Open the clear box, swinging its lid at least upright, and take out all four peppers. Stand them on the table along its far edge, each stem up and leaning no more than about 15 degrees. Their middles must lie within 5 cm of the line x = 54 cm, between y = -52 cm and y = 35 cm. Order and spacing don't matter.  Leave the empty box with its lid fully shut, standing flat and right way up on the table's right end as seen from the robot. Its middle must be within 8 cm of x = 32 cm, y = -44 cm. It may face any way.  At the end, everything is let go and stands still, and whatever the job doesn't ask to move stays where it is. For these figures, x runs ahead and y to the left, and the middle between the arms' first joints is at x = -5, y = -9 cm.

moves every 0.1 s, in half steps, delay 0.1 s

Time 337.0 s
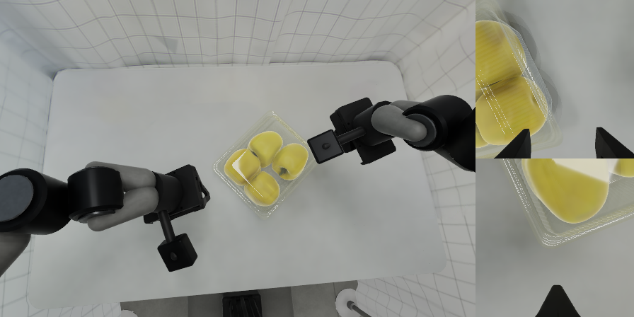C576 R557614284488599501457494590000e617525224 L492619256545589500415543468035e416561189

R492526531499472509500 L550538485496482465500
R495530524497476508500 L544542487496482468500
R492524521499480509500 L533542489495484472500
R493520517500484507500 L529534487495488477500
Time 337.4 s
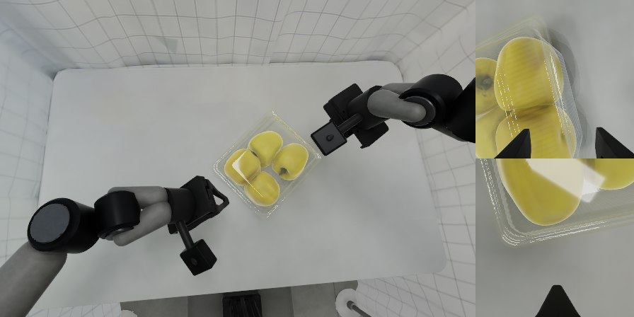C576 R555617291482598499441490580000e616530228 L502626254564576506432560458035e420572181

R495520514499486504500 L521526491496492482500
R496516509499490504500 L516522494498494486500
R497514508498492503500 L512520497498494489500
R498512506499494502500 L511516495497496490500
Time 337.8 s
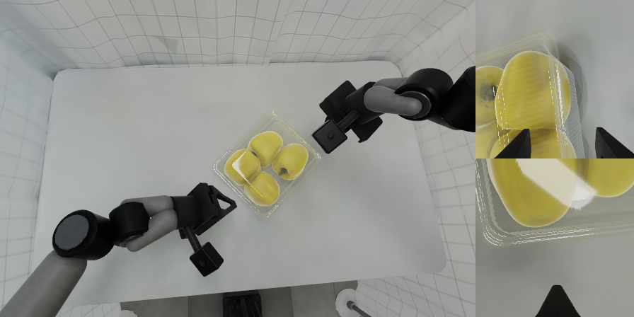C576 R554620293478598497434487574000e615533230 L506631252572569508442567454035e425579177

R498510506499496502500 L508514496499496492500
R496508505500496503500 L505512496500496493500e518520486
R501510506499496502500 L506512495497498493500
R499510504 L504514498498498496500
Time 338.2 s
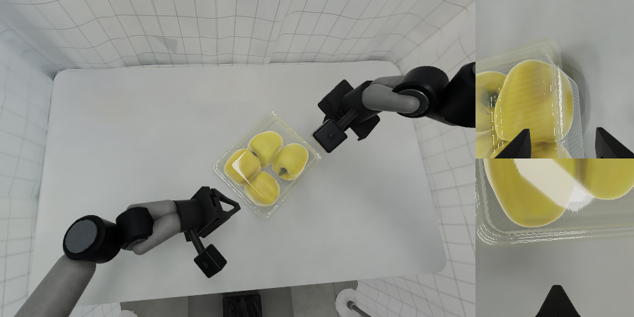C576 R554621294477597496431487571000e614535231 L508633251576564509447570452035e428582175

R498508506499496502500 L502512501500496497500
R498506503 L507506497499498494500
R502506501 L502506497
R502506501 L500506497
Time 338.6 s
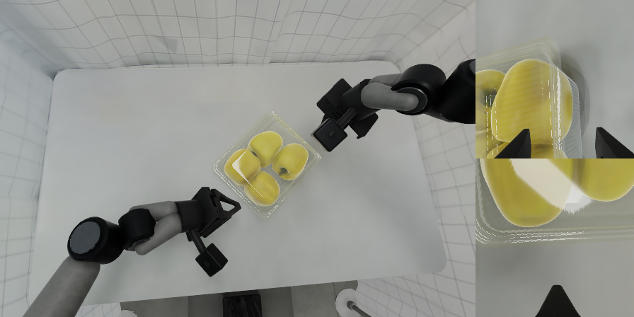C576 R554622295476597495429486569000e614536232 L508634252577563511449571451035e429584174

R502506501
hold
hold
hold
